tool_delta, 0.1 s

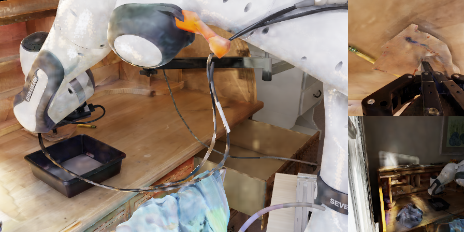R -331 512 1076, -12 84 53, -87 17 -46, 0. Camera 715, 0 40 91, 100 0 0

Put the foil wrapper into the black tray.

R522498488498517514501
